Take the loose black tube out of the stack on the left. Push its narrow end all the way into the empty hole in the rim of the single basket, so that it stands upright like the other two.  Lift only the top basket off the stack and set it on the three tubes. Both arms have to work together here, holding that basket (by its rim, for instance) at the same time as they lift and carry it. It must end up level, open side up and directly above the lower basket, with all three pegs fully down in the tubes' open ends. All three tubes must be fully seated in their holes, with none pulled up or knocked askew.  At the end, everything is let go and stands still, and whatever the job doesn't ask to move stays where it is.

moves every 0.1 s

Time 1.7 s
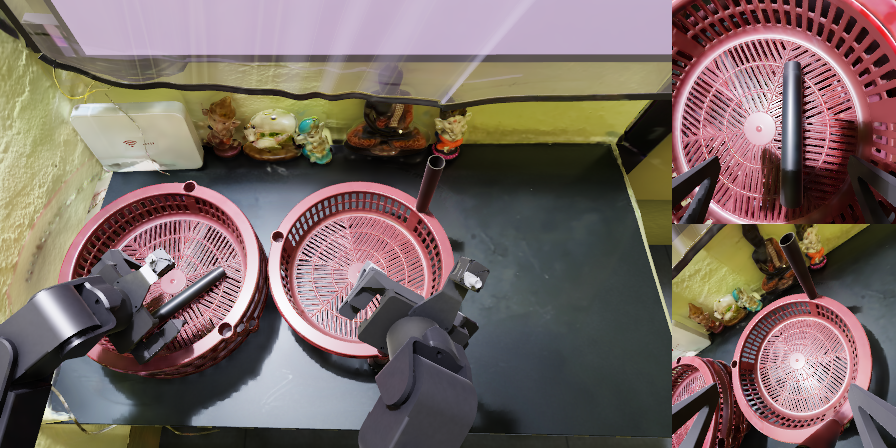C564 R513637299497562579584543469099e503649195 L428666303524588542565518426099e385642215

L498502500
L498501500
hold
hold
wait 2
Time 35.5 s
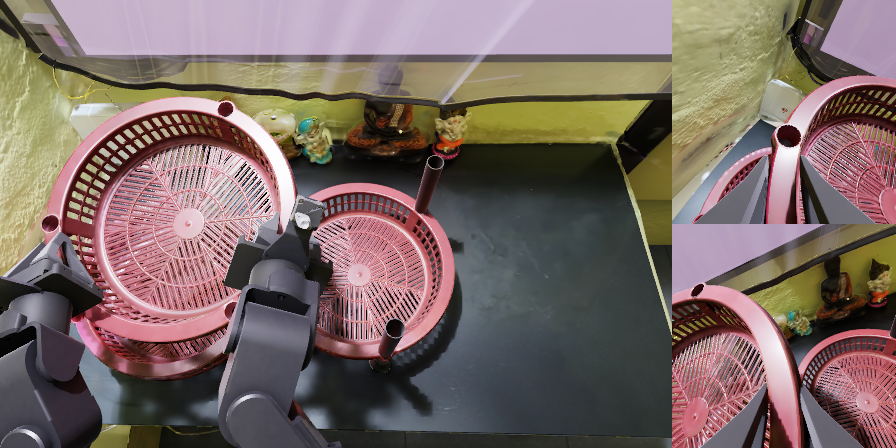C564 R479626315500544590592534483022e520640224 L410627309474531591589471535024e390645210

R533496488502510502490 L530492512502509500490e511499510
R534495489502511503490 L533490515502510500490e513499513
R536494490502510502490 L534491514502509499490
R536494490502510502490 L534490514502509499490
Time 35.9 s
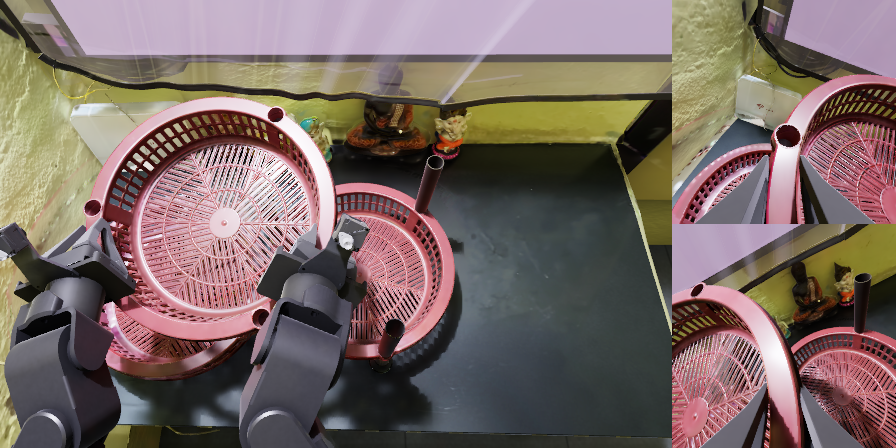C564 R490627311510545589589536471022e523642219 L421626315485530594594474523024e392644214

R537494489502511502490 L537491514502509499490
R535494490503510502490 L535490514502508499490
R536494491503509501490 L537490512502507499490
R537495491502508502490 L539491511501507499490
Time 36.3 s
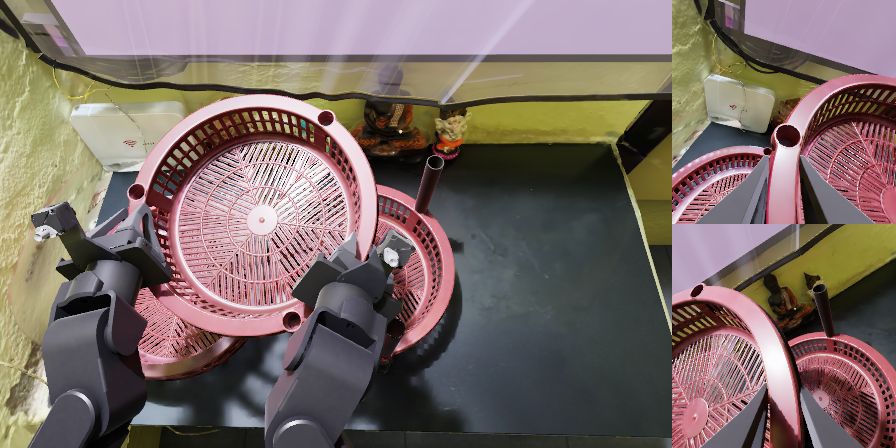C564 R502628309520545587584538462022e526642215 L434626320495530595596476513024e396642220

R535495492502507501490 L536492510501506498490
R535494494502506501490 L537492509501505498490
R536494494502506501490 L538491509501505498490
R534494494502506501490 L536491508501505498490
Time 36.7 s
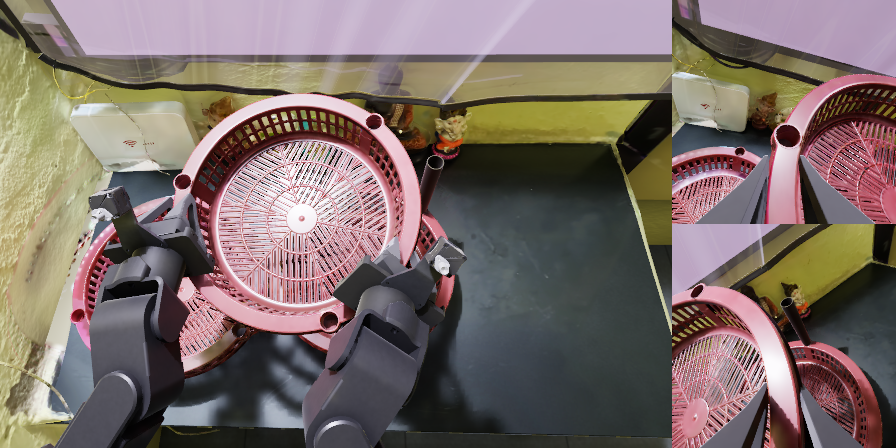C564 R514628307526545585581538455022e531642212 L447626323502531595597477505024e403641225

R533494495501504501490 L534491506500503498490e516492518
R531495496500503501490 L531493504499502498490e514491518
R530494495500504501490e511499491 L531492505500503498490
R525495495e508500492 L525493504
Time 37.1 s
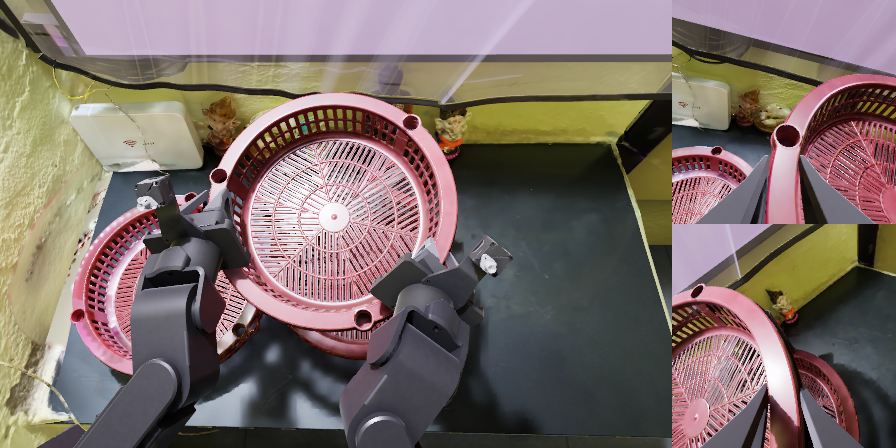C564 R524628307528547584579538452022e536641211 L457626325505532595597477503023e407638231

R521496495500502500490 L520495502500501498490
R519497495 L518496501e508493513
R517497496500502500490 L516496501498500498490e505492514
R512499496 L513495502
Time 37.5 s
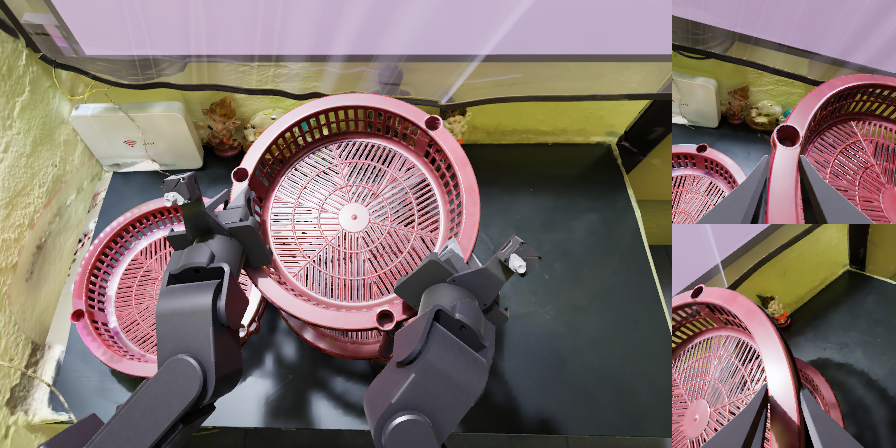C564 R530628307529548583578538450022e540640209 L463626325506534594597477502023e410636234

R508499497 L508495502
R509498497500501500490 L509496501
R511498496 L510495502500500498490e502493511
R511497497 L511495502e500491514
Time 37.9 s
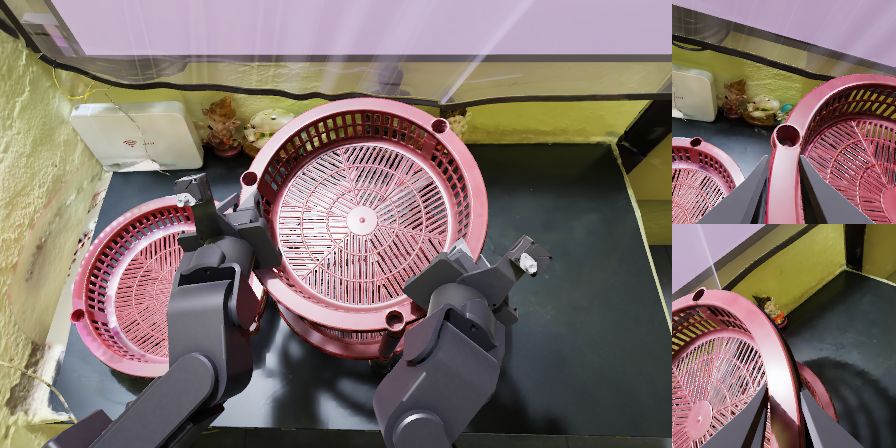C564 R532628307530549582578537449023e541640209 L466628325506536593597476503023e411635236

R507498497 L507489503
R503499497 L502490502
R501499497 L501491501
R501499497 L501491501
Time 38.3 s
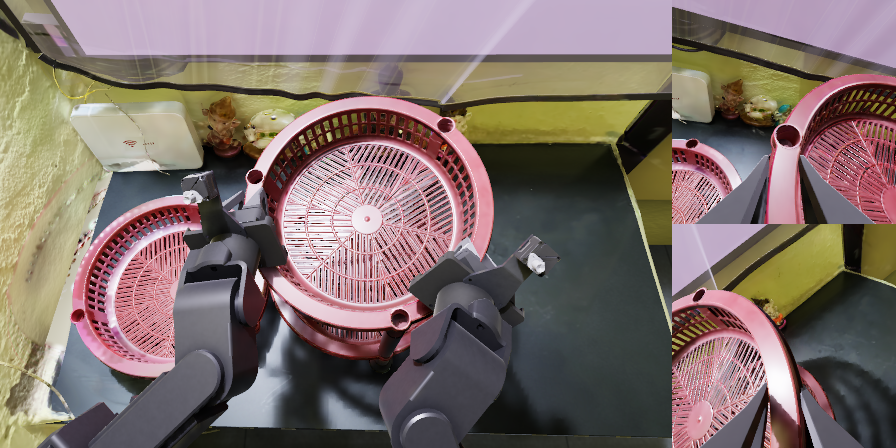C564 R534628307530548582578538449022e542640209 L467628325507536593597476502023e411634238

R501499497 L501491501
R501499497 L501491501
R501499497 L501491501
R500499497 L500492501
R500499498 L500492502
L499493502
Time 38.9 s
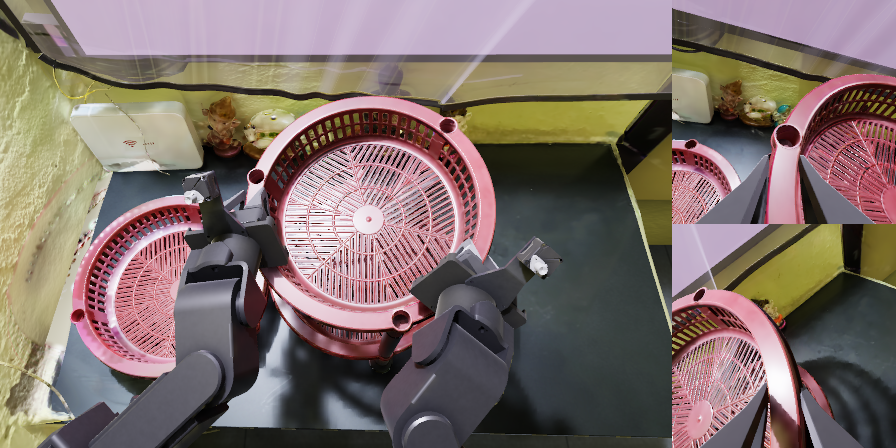C564 R534627306530548582578538449022e542640208 L468627325507536593597476502023e411634238

L499494502
L499495501
R499502499 L499495501
R499501499 L499496501
R499502499 L499496501
L499496501
R499502499 L499496501
R499502499 L499496501
R499502499 L499496501
R499502499 L499496501
R499502499 L499496501
R499506500496500505490 L499491501497500504490
R499510500493500509490 L500487500495500509490
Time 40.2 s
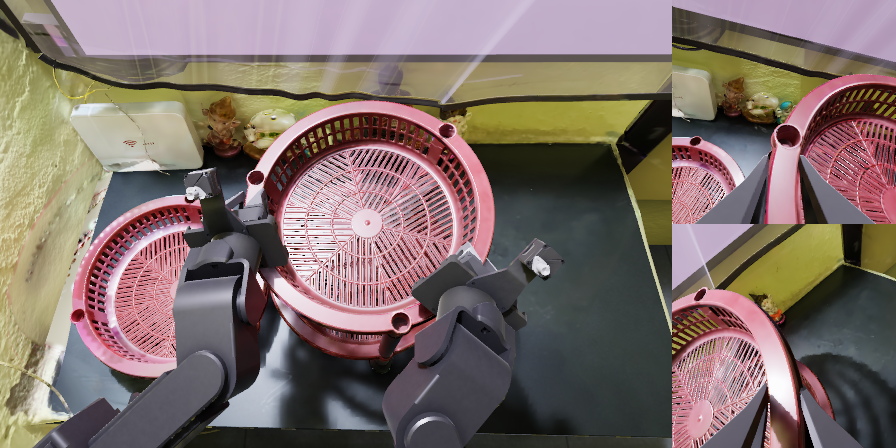C564 R534629305528552581576539448022e542640208 L468626325505540591598480503024e411633240

R500507503496500506490 L501490503498500506490
R500505505498500502490 L500498504
R499510504497500501490 L499509503498499500490e496496505
R499513504496500500490 L498513503e495496506
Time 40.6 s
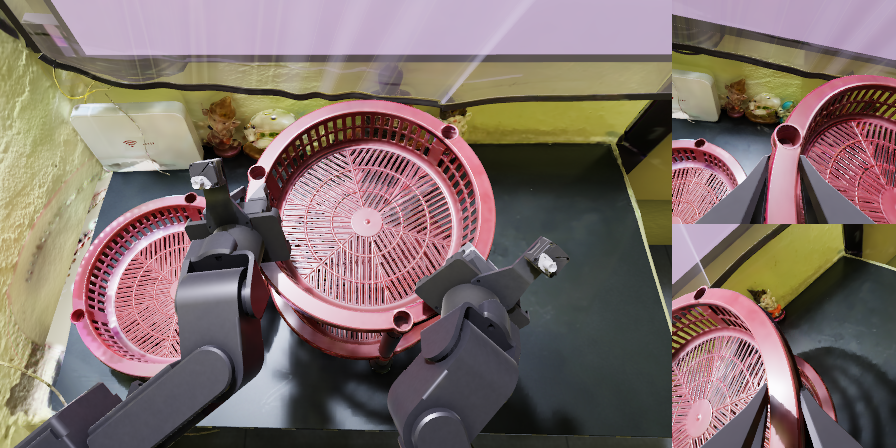C564 R534630306526554580575540448022e542639209 L468625326504542591598482503024e411630244

R498511504496500501490 L498509503
R498510504497500501490 L497508502499500502490
R498511505497500501490 L497509503
R498512505496500500490 L497510503498500501490
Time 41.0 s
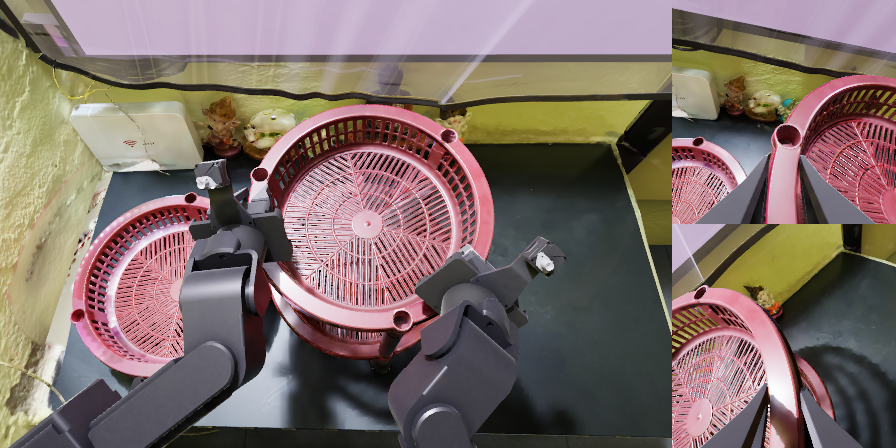C564 R534632306526556579575540447022e542639209 L469628326504543590598483503024e410629245

R498512505496500500490 L497510503
R497511506 L496509503e495496505
R498509506 L496508503498499500490e494495506
R497509505 L496504503
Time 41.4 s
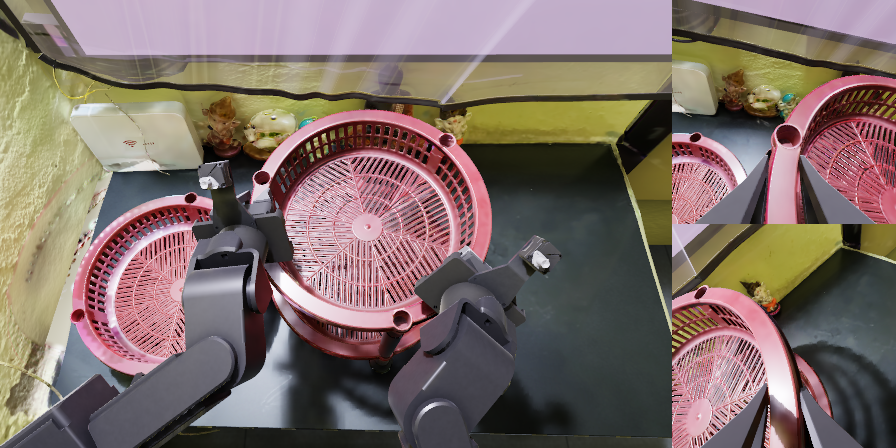C564 R534634306526557578575538446022e542639209 L469630327505544589598482504024e409628246

R497507505 L496503502
R496507504 L496504502
R497507504 L496504502
R497506504 L496504502
R497506504 L496503502
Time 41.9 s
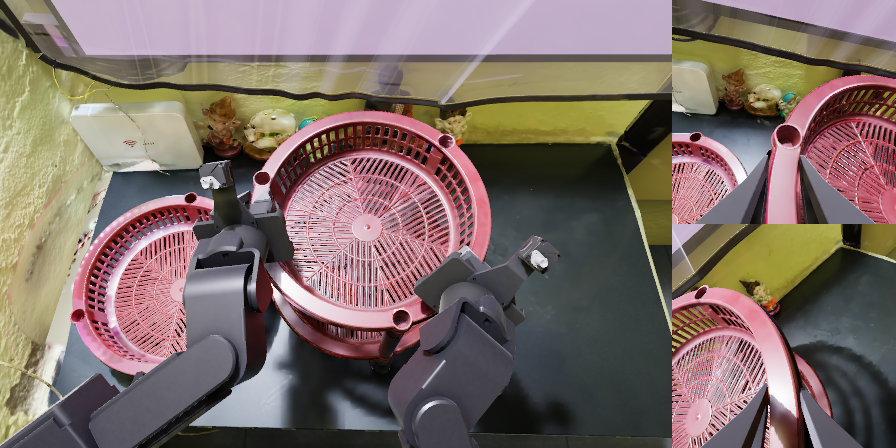C564 R534635307526558577575538446022e542639209 L469631327504545589598483504024e409628246

R498504503 L496501501
R498504502 L497500501
R499502501
hold
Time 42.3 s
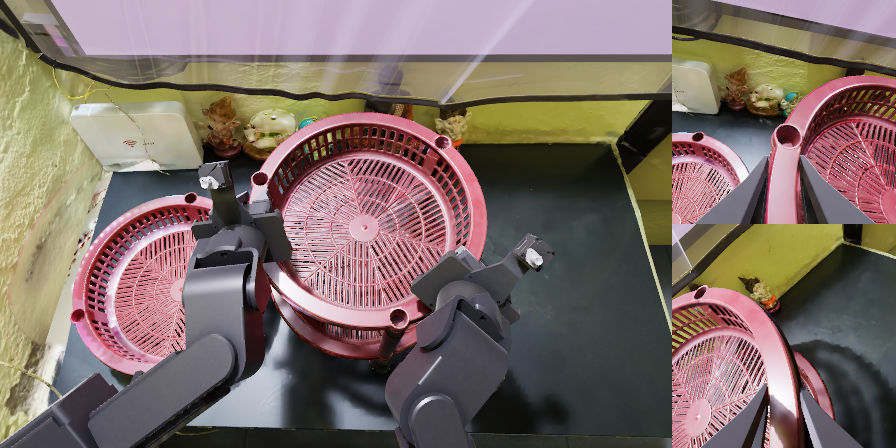C564 R534636307526558577575538446022e541640209 L468631327504545589599484504024e409628246

L500498500
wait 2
R501500500499500500490 L500500499
R500499500499499499490 L499502498499499499490
R501500500 L500502498
L500503498
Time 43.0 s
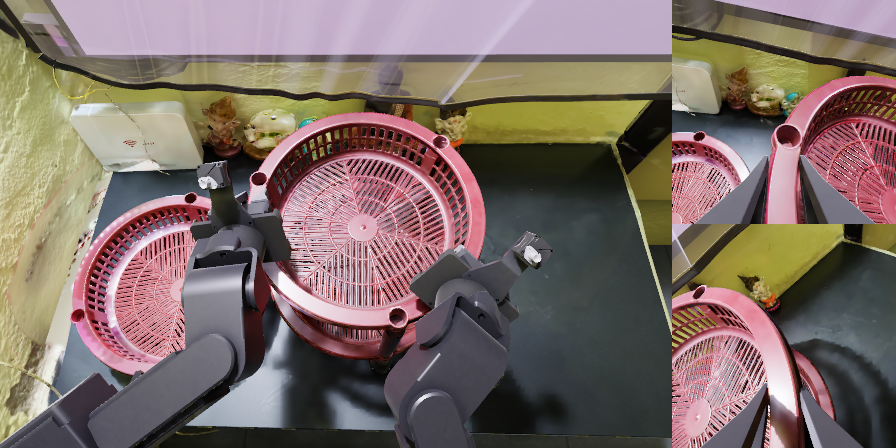C564 R533636308525559576575538446022e541639210 L467631327503545589599484505024e409628246

L501503498
L501502498e499499502
L501502498e499499502
hold
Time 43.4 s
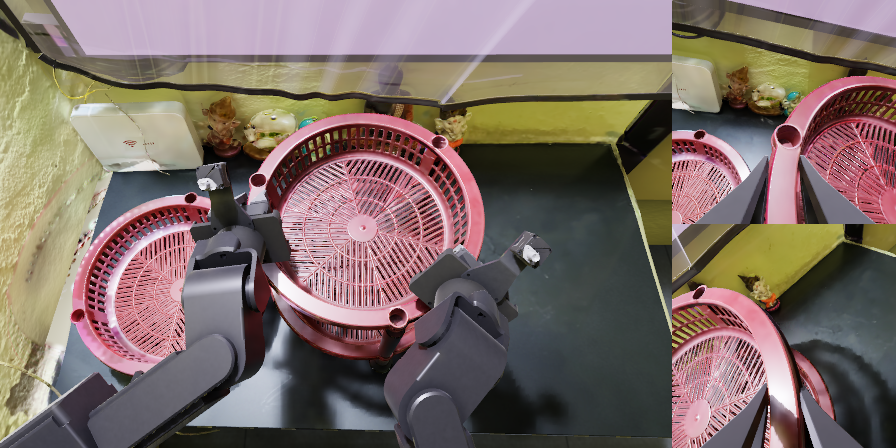C564 R533636308525559576576537446022e541639210 L467632327503546589598483506024e408628246

R501498499
R500498499
R501498499
R501498499
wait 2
R500499498499500500490 L501501499
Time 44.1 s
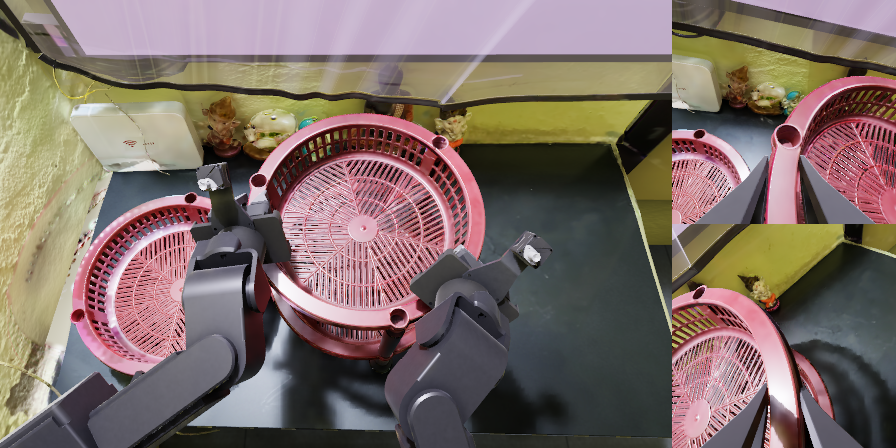C564 R534636307525560576576537446022e542639210 L467632327503546589598483505024e408628247

R500500497 L501502499499501499490
R500500498 L500503499
R500502498499501499490 L499504498
R499504497 L499506497
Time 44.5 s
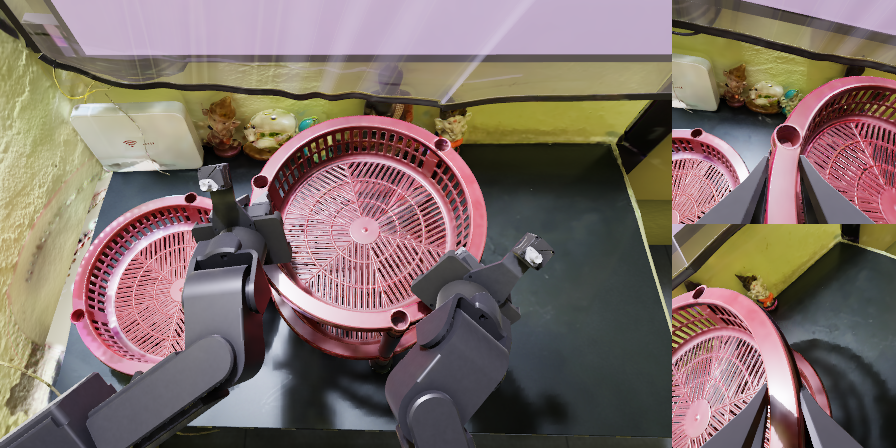C564 R534636307526560576575536445022e542639210 L468632327504546589598482504024e408628247

R500505497 L499507497499500500490e497499501
R499506496 L499509496e497499501
R499508495498500501490 L499508496498500501490
R499506498 L499507498
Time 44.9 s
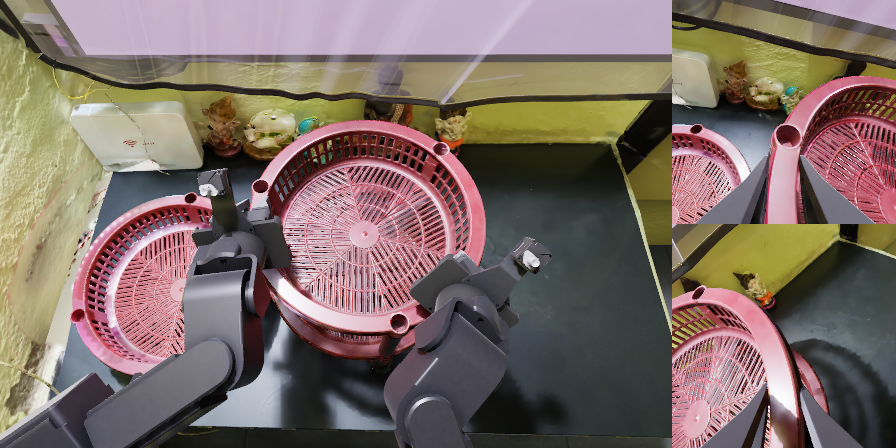C564 R534637306527560575575535445022e542639209 L468634326504547588598482505024e407627247

R499507498498500501490 L499508499
R499507499 L499509500
R499508499 L499510500498500501490
R499508499 L499510499
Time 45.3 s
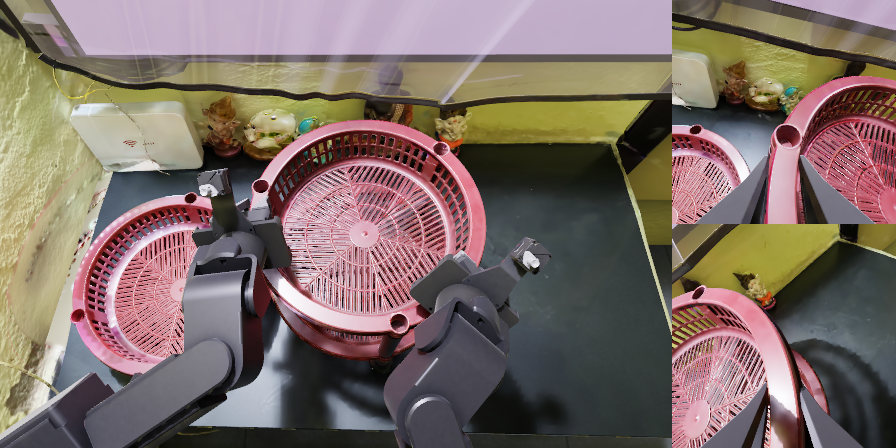C564 R534637306527560575575536445022e542639209 L468634326505547588598482504024e407627247

R499508499 L499510499
R499507499 L499510499
R499507499 L499510499
R499507499 L499509499
R499506499 L499509499
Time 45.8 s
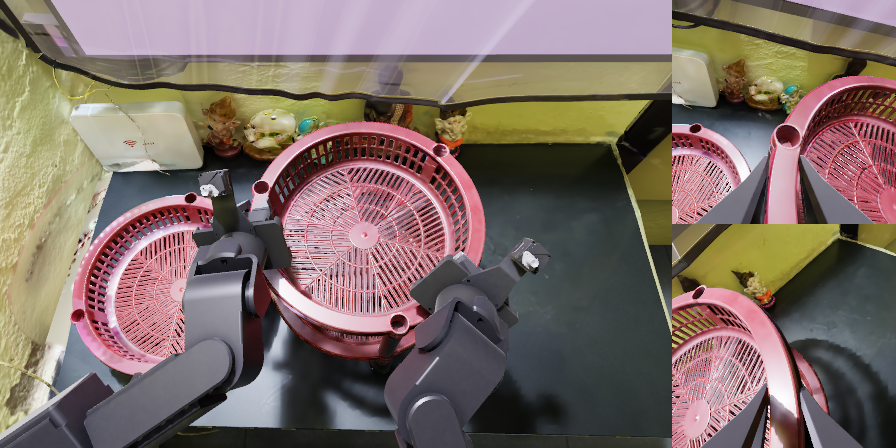C564 R534638306526561575575535445022e542639209 L468635326505547588598482504023e407627247

R499504499 L499507499
R500502499 L499506500
L499505500
L499504500
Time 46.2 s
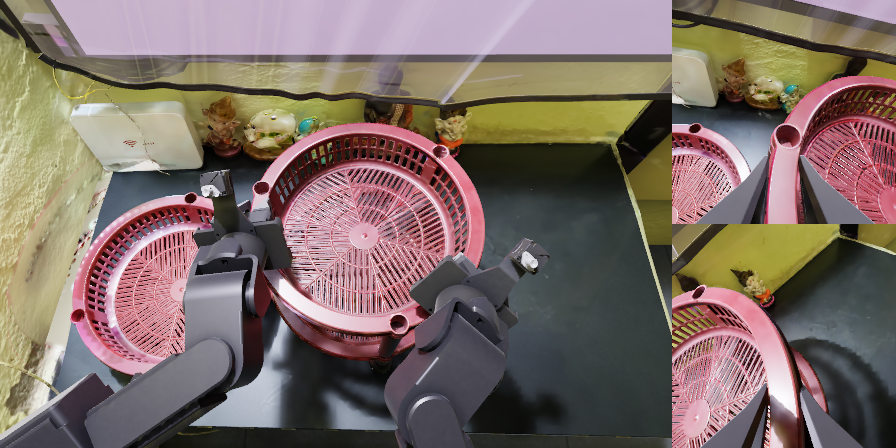C564 R534638306526561575576535445022e542639209 L468635326505547588598482504023e407627247

L499504500
L499504500
L499504500
L499504499
L499503499
L499503499
L499503500
L499503500
L499502499
L499502499
L499502500
L499502500
L499502500
L499502500
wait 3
R499501500499500500528 L499502500499499500528
R499501500499500500528 L499502500499499500528
R500499501500500499524 L501500500500501500523
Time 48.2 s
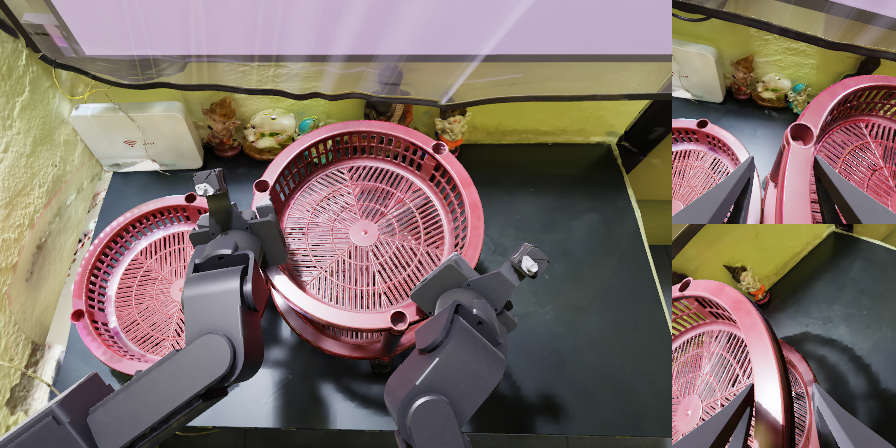C564 R534641305527563573574535443046e542640208 L465637327501549587598482509047e407628247

R498493503502498499506 L509497497501504500505
R498493503 L509496497502504501500
R498494502 L508496497502503500500
R498494502 L507497497501503500500
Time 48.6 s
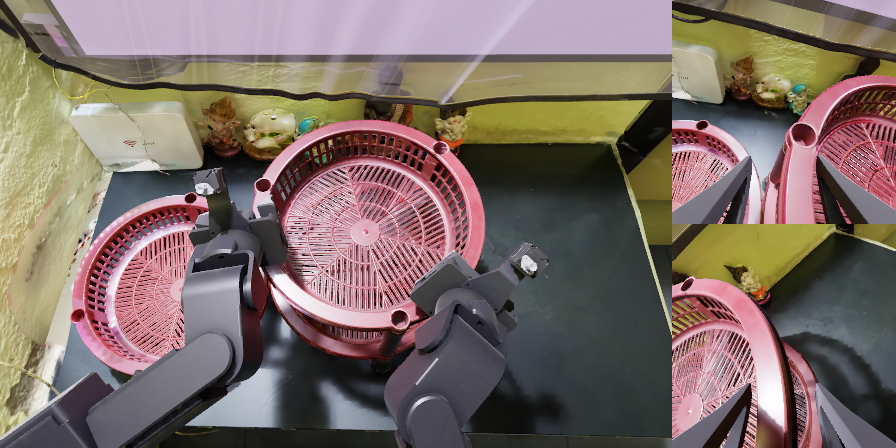C564 R534640305527563573575534443049e542640208 L465636327501549587598482508050e407628246

R498491501503499499500 L506492495503503500500
R499487499504499498500 L505487494505503500500
R499479493508500496500 L502478490509502499500
R501472488511500495500 L500470488512502498500
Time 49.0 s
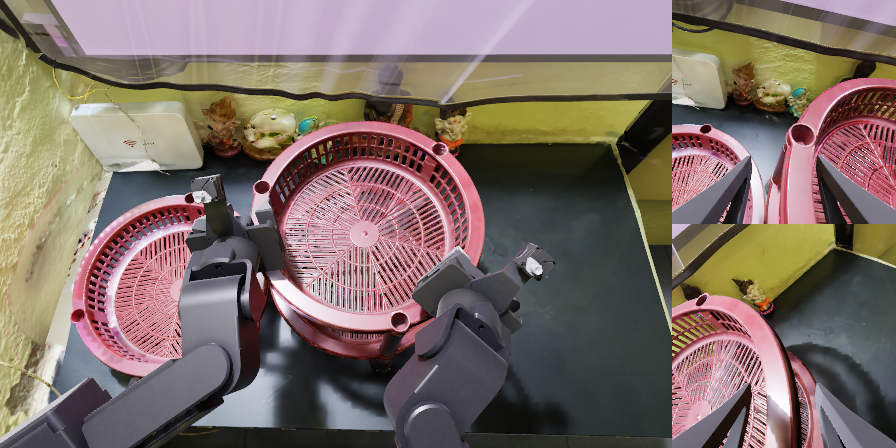C564 R535635304530556577575536445049e542640207 L464634325501544590598484507050e405629245

R500474481511499495500 L496464486514503497500
R504474479511499494500 L493461485515503497500
R505479482508499495500 L493468487512502497500
R505484486506499497500 L497475489508502497500
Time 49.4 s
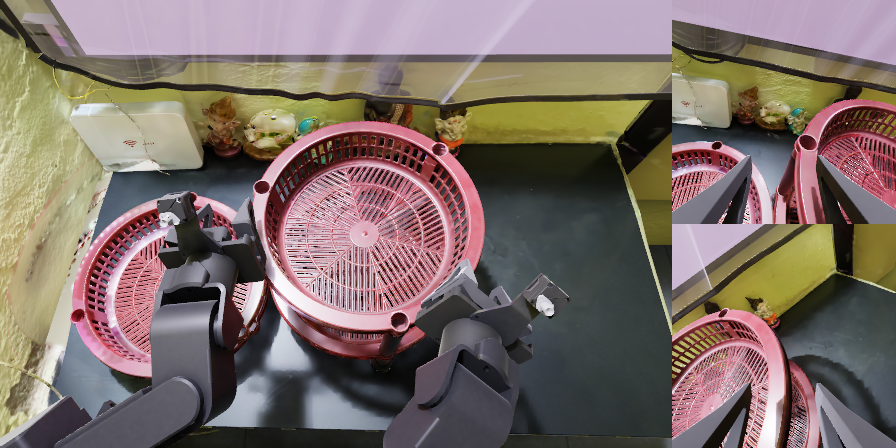C564 R535628298532545583578537450049e543641200 L460626321502531595598482503050e400630242

R503489493504499498500 L502481493506502497500
R503494496 L504484496504502497500
R503496499 L504489498502501498500
R502496499 L504487499503501498500
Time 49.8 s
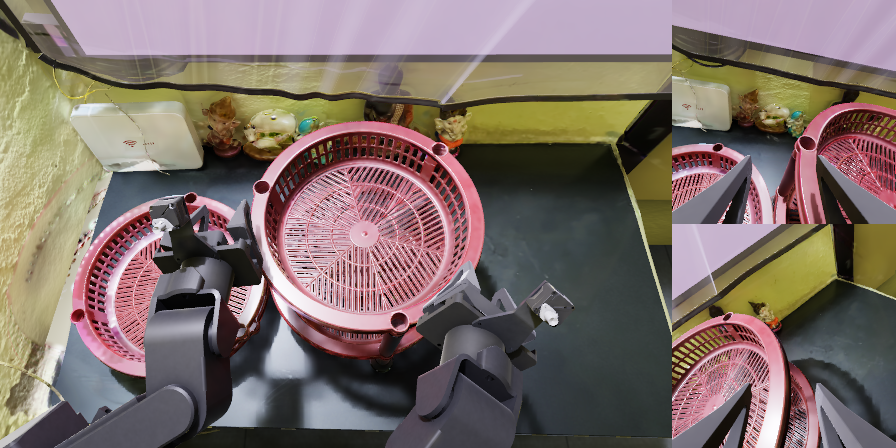C564 R535627297532543584579537451049e544641198 L460625320503529596598481503050e399631242

R502496499 L504487499503502498500
R502496499 L504487499503502498500
R502497499 L503489499
R501499499 L501493500
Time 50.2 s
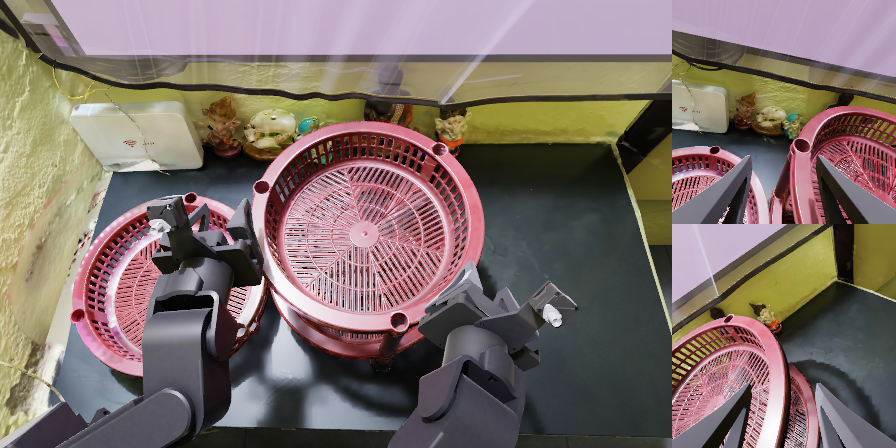C564 R536626297532543585579537451049e544641198 L460623319504528596598480501050e399631242

L501496500
L500497500
L500497501
L500498501
L500498501
hold
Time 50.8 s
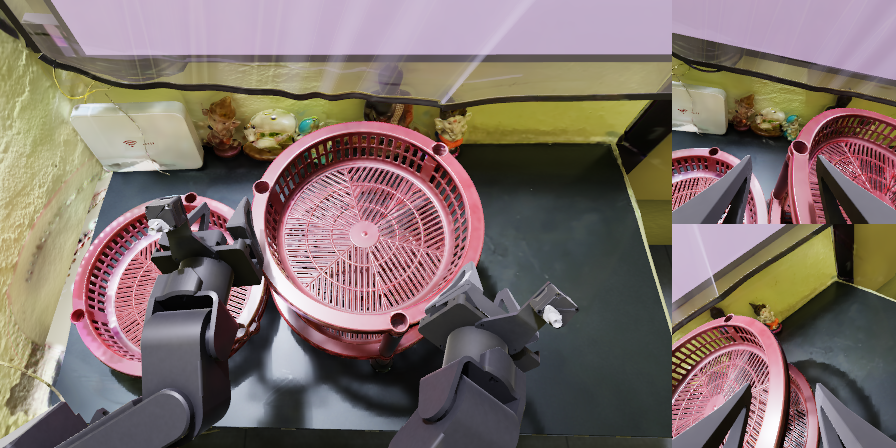C564 R536626297532543585579537451049e544641198 L461622319505527596598480501050e399631242

hold
hold
hold
hold
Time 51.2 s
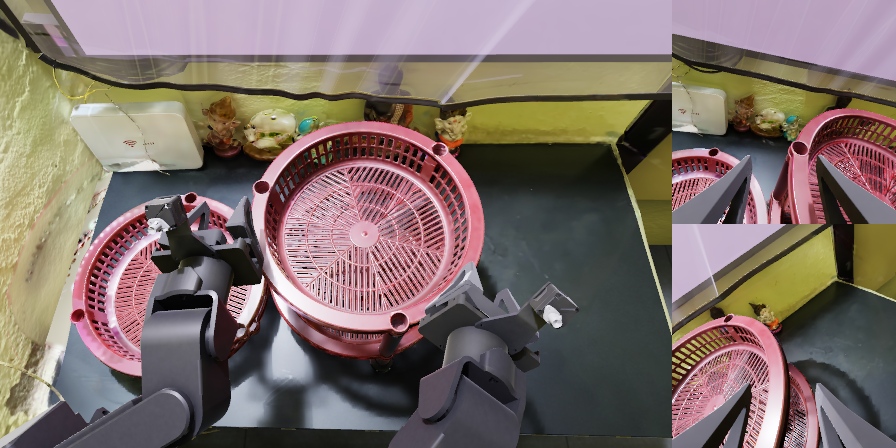C564 R536626297532543585579537451049e544641198 L461622319505527596598480501050e399631242

hold
hold
hold
hold
